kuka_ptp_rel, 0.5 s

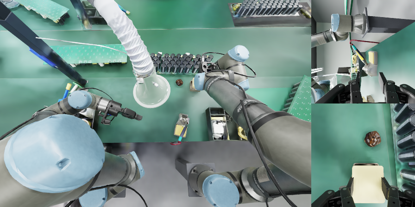R joints -86 -109 -111 -43 104 -82, 569 -280 78, 10 27 -96, 99 -8 9, 57. L joints -59 -101 -127 -109 50 -105, 321 92 130, -30 -90 -31, 10 29 -95, 40. Camera 164 3 807, 34 0 -94, -1 -100 0

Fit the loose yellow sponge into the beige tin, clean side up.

R: PTP_REL {A1 0.45, A2 -1.14, A3 -1.36, A4 2.42, A5 0.34, A6 0.61}
R: GRIP(57.9)
L: GRIP(40.3)
